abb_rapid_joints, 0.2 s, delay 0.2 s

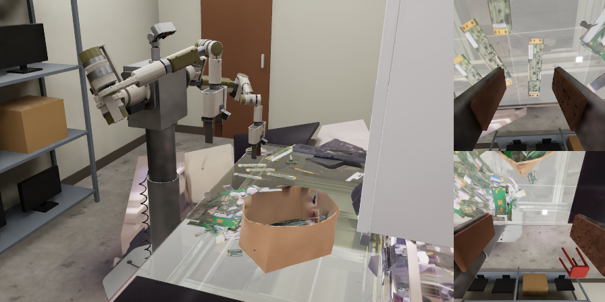R joints 27 40 -103 -68 -108 -125, 422 -370 449, -2 -4 -100, 2 -100 3, 84. L joints 18 37 -118 -75 83 -61, 377 331 125, -2 0 -100, -8 -100 0, 50. Camera 950 -1676 906, -32 88 -34, 94 34 0
T_ROB_R: MoveAbsJ [27.4,40.3,-102.6,-67.6,-108.3,-125.1], vmax, fine, tool0;
T_ROB_R: g_MoveTo 84.0;
T_ROB_L: MoveAbsJ [18.2,36.8,-117.8,-74.5,82.9,-60.8], vmax, fine, tool0;
T_ROB_L: g_MoveTo 50.2;

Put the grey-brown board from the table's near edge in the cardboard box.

T_ROB_R: MoveAbsJ [27.1,40.4,-102.7,-67.9,-108.1,-125.0], vmax, fine, tool0;
T_ROB_L: MoveAbsJ [15.0,37.0,-117.6,-77.6,84.3,-60.5], vmax, fine, tool0;
T_ROB_L: g_MoveTo 50.3;
